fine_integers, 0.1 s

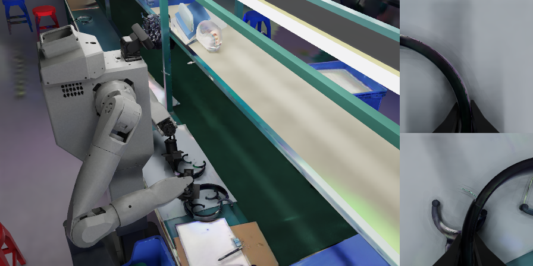R 257 -195 55, 22 47 -86, 91 -42 1, 12. L 265 33 31, -3 -47 -88, -100 3 2, 12. Camera -184 -1433 1304, 31 77 -56, 93 -37 0
25661,-19547,5532,-23373,-15061,-6591,1187,26520,3277,3078,19137,-19646,4558,1173

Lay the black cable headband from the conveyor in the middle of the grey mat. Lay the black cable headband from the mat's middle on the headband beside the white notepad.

25682,-19645,4658,-23382,-14972,-6562,0,26591,3292,2317,19139,-19655,4712,0
